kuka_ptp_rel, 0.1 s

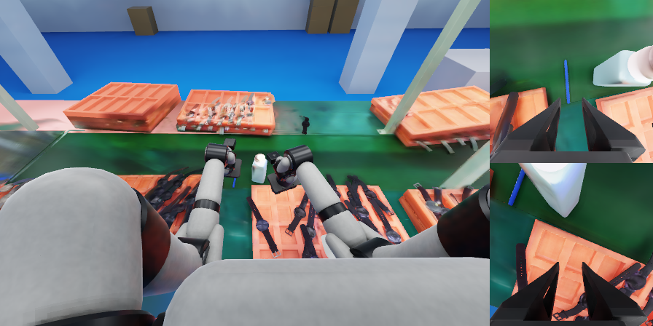R joints -2 2 -20 -101 0 83 -3, 520 -59 77, 30 12 -95, 37 -93 0, 38. L joints -2 -4 -5 -96 -11 68 -15, 597 114 88, 49 -19 -85, -20 -97 10, 35. Torso joints 703. Base. Camera 64 58 683, 70 1 -72, 0 -100 -2

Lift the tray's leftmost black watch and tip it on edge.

R: GRIP(37.5)
L: PTP_REL {A1 0.10, A2 0.14, A3 0.07, A4 -1.37, A5 0.57, A6 1.13, A7 -0.41}
L: GRIP(40.0)
